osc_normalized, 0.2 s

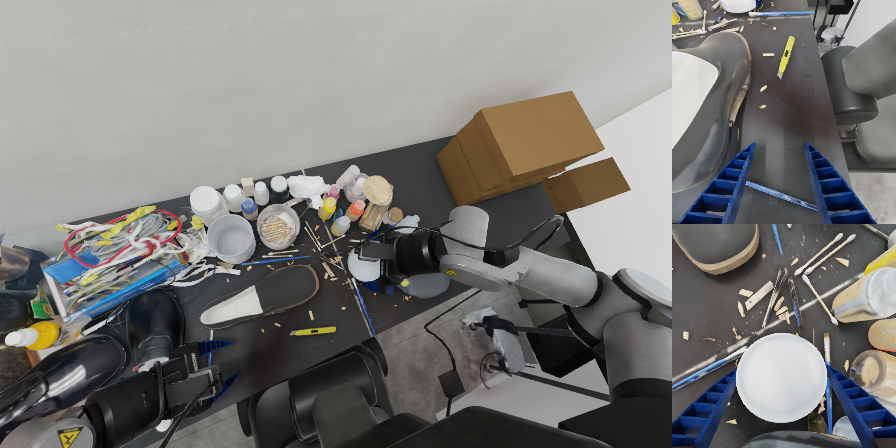R 298 -180 19, 14 31 -94, 92 -40 0, 101. L 196 191 46, 0 -71 -71, -100 0 0, 56. Camera 269 73 735, 19 -27 -94, -32 -93 20

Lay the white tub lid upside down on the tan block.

[0.000, 0.000, 0.045, 0.000, 0.000, 0.000, -1.00, 0.000, 0.000, 0.000, 0.000, 0.000, 0.000, -0.10]
